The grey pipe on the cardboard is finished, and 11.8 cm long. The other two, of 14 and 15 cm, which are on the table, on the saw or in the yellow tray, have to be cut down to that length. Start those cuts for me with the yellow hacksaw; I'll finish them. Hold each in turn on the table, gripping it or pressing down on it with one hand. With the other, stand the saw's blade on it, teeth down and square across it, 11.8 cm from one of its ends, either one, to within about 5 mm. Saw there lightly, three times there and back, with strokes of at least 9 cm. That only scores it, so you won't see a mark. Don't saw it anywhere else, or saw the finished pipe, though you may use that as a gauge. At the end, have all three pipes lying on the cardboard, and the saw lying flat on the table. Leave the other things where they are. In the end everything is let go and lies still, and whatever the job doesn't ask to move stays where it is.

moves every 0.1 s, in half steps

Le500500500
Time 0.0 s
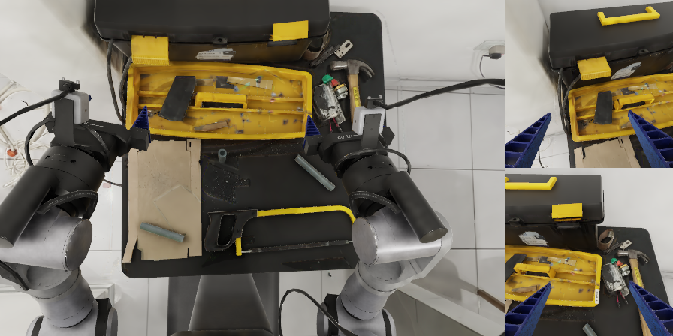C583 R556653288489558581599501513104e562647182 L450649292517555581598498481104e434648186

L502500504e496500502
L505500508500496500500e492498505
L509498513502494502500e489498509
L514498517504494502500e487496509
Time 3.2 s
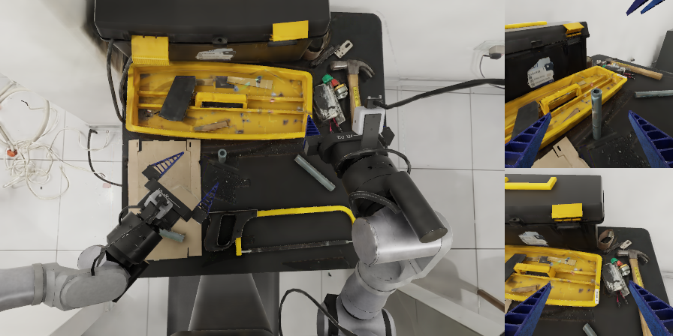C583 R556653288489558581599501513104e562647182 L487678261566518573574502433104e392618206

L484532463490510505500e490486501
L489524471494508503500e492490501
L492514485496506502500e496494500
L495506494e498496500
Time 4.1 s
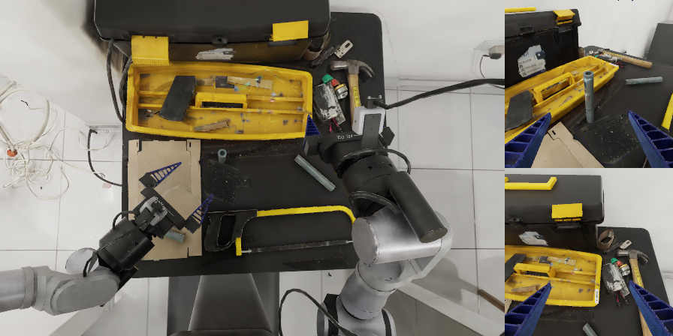C583 R555653288488558580599502514097e563647182 L485683256569523568570500429097e392617206

R512532477491486495460 L516528516502500500460
R525548465487482491460e577486466 L523538524502498498462
R526554459485480492471e590478460 L523542528502498500481
R523546467489486493483 L516532522502500500493
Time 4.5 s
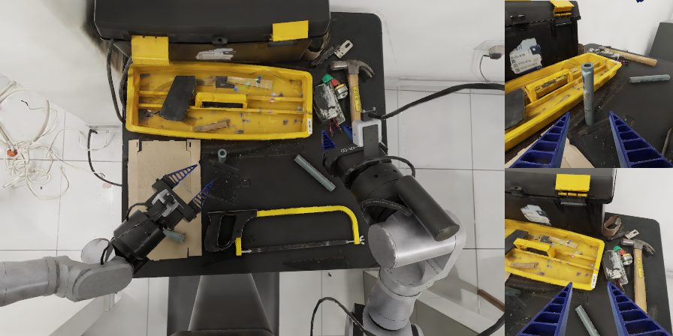C583 R559662281481565573596499526045e575644176 L489690260569522569571500429053e397623208

R519544468489484493494 L514518519
R522552461487478491500 L514510519
R525546467489484493500e540482478 L514506515
R523546467487486493500 L507502509
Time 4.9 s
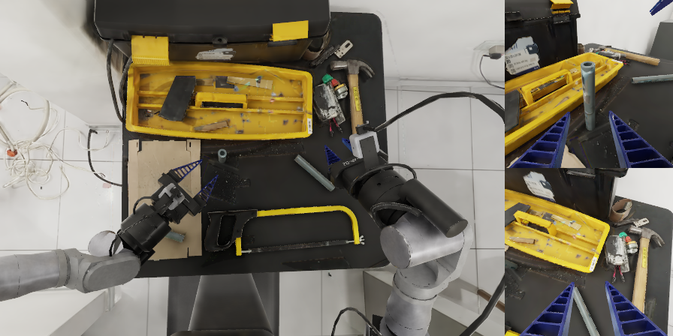C583 R562671275475572565592497539042e582641171 L492693263569522569570500429053e400625209

R522552461485480492500
R519544466487484493500
R523546467489484493500
R522552461487478493500
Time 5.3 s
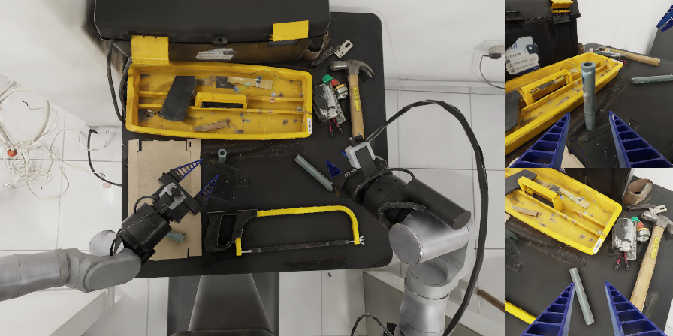C583 R566680267470578555585496553042e588638169 L492693264569522569570500429053e400625209

R523546465487484493500
R521544468487484493500
R520552460487480493500
R521546466487484493500
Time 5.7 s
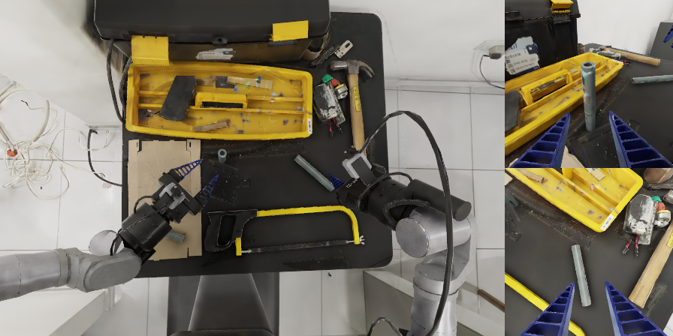C583 R570690260468584543577497563042e592636167 L492693264569522569570500429053e401625209

R519546466487484493500
R518548464487480493500
R519544466487484493500
R510540479491488495500
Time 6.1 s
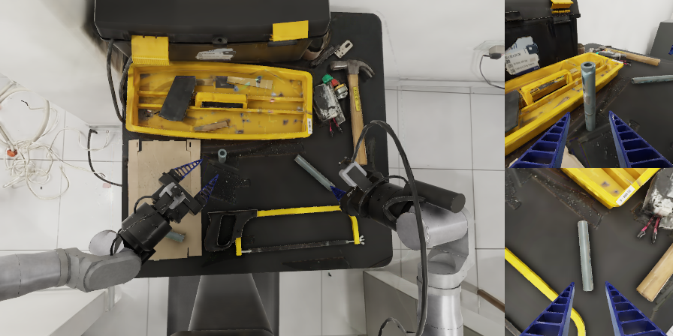C583 R573699254467589532569499573042e595634168 L492693264569522569570500429053e401625209

R501538490496492498500
R500534496496494498500
R498526496
R494520503
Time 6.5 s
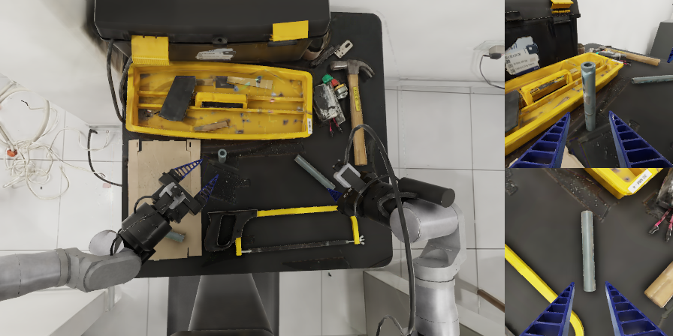C583 R574705253467590529566500575042e594634169 L492693264569522569570500429053e401625209

R494518503
R494514505
R494512505e509494507
R494510505e511494507
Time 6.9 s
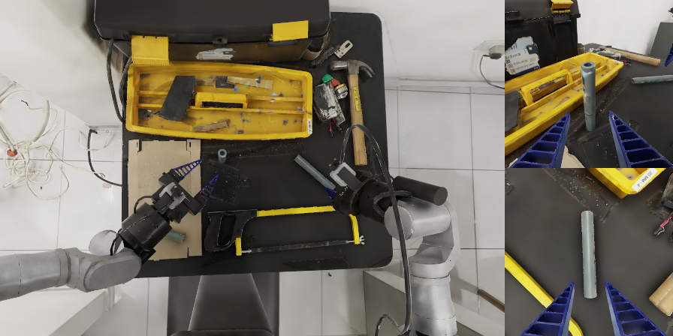C583 R572707254467590529566500575042e594635170 L492693264569522569570500429053e401625209

R498510502
R496510502
R498506502
R496504500
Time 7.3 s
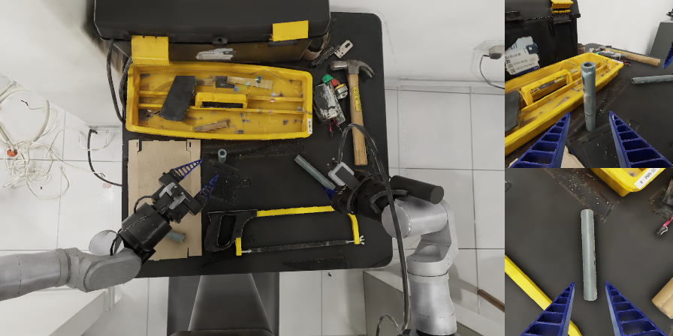C583 R572709254467590529566500575042e594635171 L492693264569522569570500429053e401625209

hold
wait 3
R495510507 L511504511
R489522511 L523508524
R485526510 L527506529
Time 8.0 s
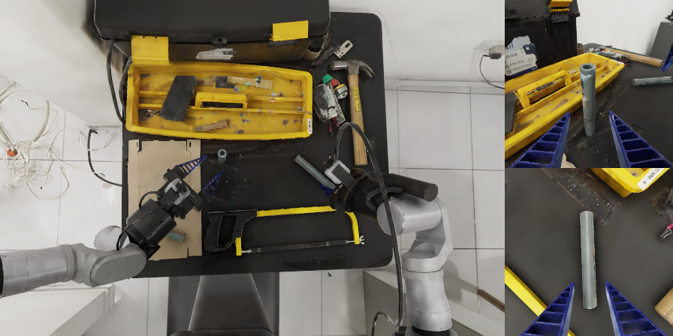C583 R571712255467590529566500575042e593636172 L495694267569522569570500429053e403626211

R487526507 L527506529
R491524507 L525508526
R491524507e503498514 L523506524
R494514505500498498460e507496509 L511504513500498502460
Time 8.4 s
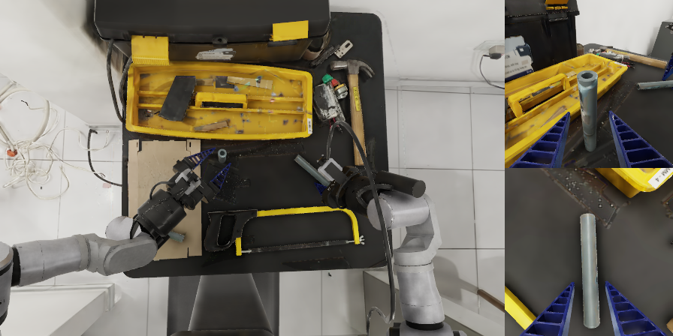C583 R568716257467590529566500575035e592636174 L500695271569522569571500429046e408628213

R502504500500498498460 L503500506500498502460
R502500500500500500472 L500500500500500500461
R502500498500500500481 L500502498500502500480
R502500500500500500481 L500502498500500500481
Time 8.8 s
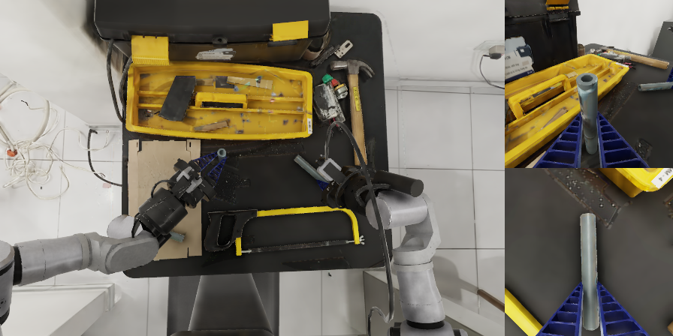C583 R568717257467590529565499576020e592636175 L500695272569522569571501429020e408628213

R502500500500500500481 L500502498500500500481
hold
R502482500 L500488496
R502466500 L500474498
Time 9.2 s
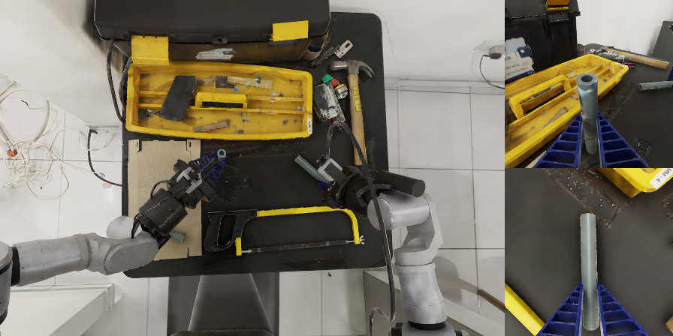C583 R569715257467590529565500576020e593636174 L500694272569522569571501429020e407628213

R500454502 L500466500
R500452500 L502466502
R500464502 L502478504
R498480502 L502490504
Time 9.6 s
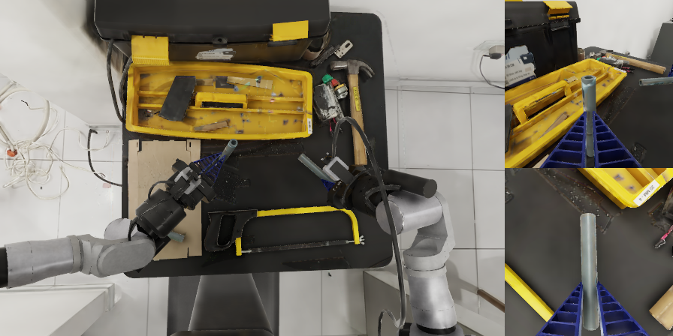C583 R569707257467590529565499576020e595634174 L500689271569522569571500429005e405625214

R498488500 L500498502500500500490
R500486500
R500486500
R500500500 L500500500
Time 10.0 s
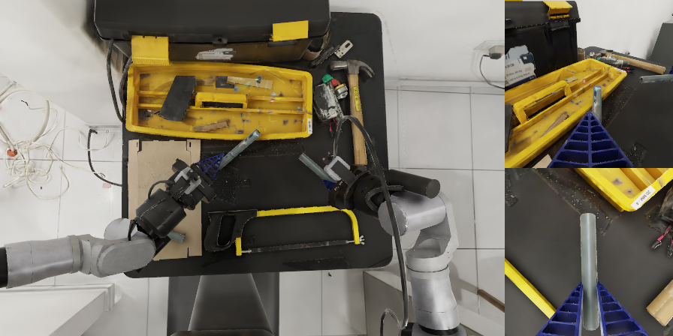C583 R569705257467590529565499576020e596634174 L500689271569522569571500429000e405625214

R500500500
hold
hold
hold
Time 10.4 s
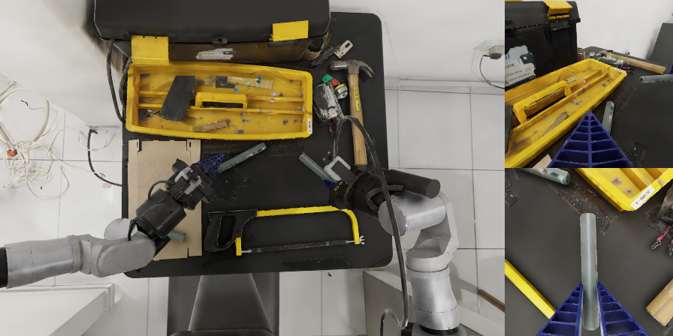C583 R569705257467590529565499576020e596634174 L500689271569522569571500429000e405625214

hold
hold
L500500500492496497540
L500500498485492493540
L502498496477488490532
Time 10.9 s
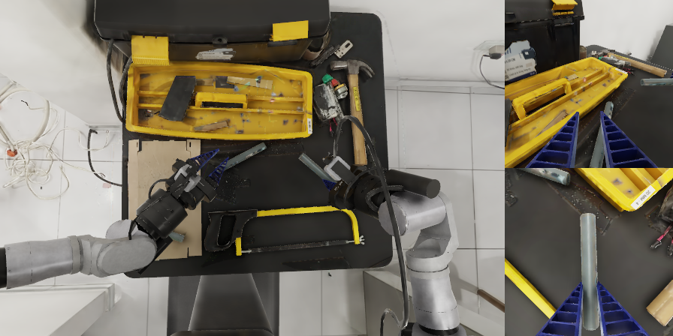C583 R569705257467590529565499576020e596634174 L500689272567525570574493433035e404625213

L501500494472484487512
L503494494470484485500
L501498494470484485500
L504496496472484485500
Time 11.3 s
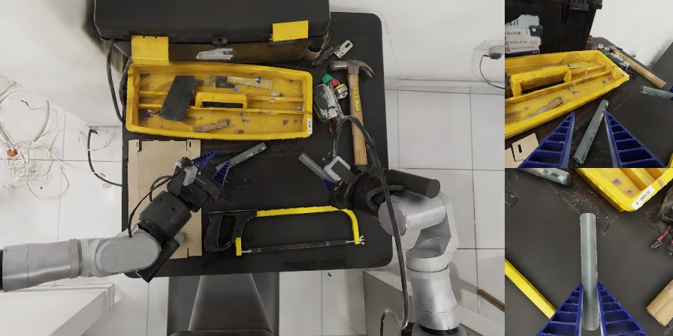C583 R569705257467590529565499576020e596634174 L500689271561534572579472446041e403625213

L504496496472482485500
L504496496472482485500
L506496497472482485500
L506498499472482483500
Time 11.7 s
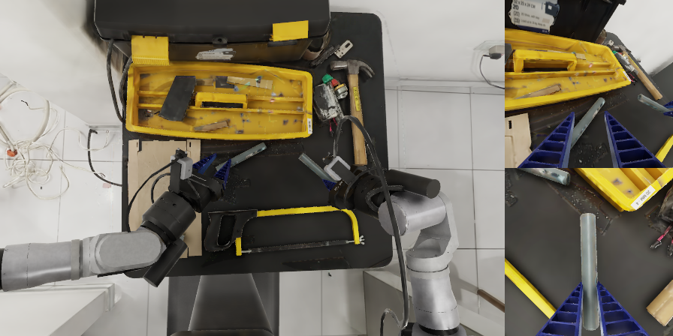C583 R569705257467590529565499576020e596634174 L500690270555543571581453465041e404624214

L508496499474482483500
L506498499474480485500
L506498497474480483500
L506498499476480482500
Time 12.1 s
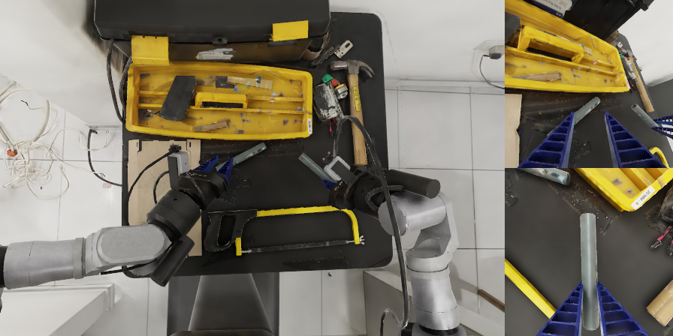C583 R569705257467590529565499576020e596634174 L501690270550551570578439488041e405625215

L506502499474478483500
L508504495474478483500
L506502497476478484500
L506504497476478484500
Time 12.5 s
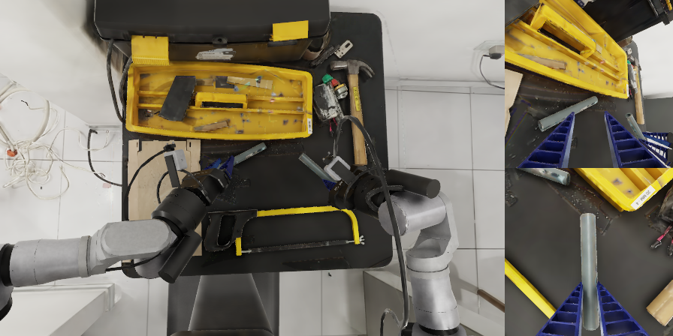C583 R569705257467590529565499576020e596634174 L502691270545558568571430512041e407626215

L506504499476478482500
L506506497476476484500
L504506498476474486500
L508506497476476484500
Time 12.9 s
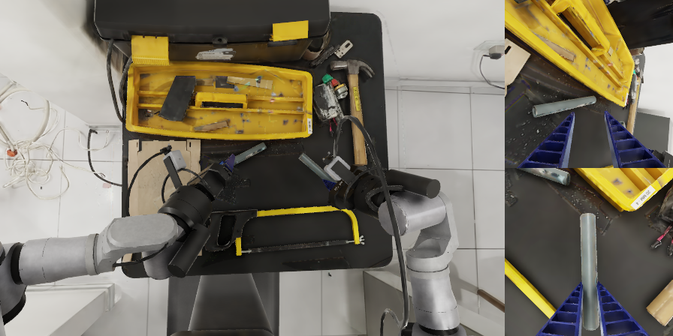C583 R569705257467590529565499576020e596634174 L503692269540564565558427536041e410629214

L506506499476476484500
L504508500476474486500
L504510500477472488500
L504510500477472488500
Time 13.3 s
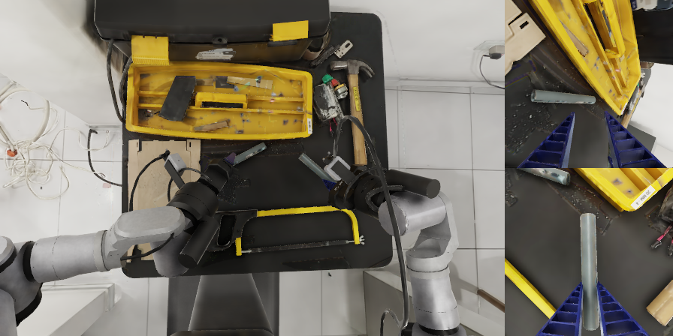C583 R569705257467590529565499576020e596634174 L504694269535572560542430558041e414631214

L504510500477474488500
L504512500477474488500
L504512502477472490500
L504512500477472490500
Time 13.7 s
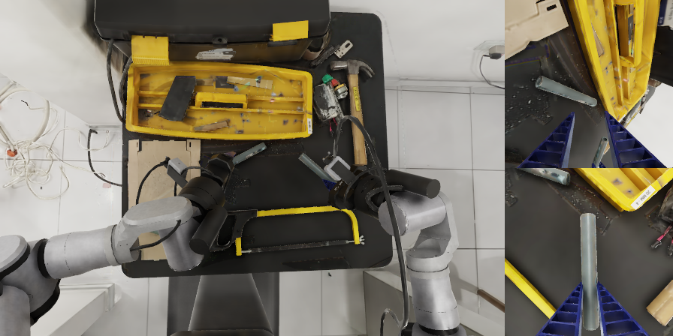C583 R569705257467590529565499576020e596634174 L505696269530579554523439576041e418634214

L504512500477472490500
L502514500477472492500
L502514502477472494500
L502514502475472495500
